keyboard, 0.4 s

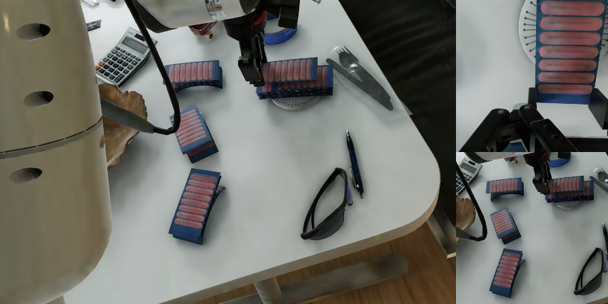R -111 663 676, 1 100 1, -13 1 -99, 56. Camera 717, -21 78 59, 97 25 0

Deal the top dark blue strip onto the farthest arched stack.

> r1 x11
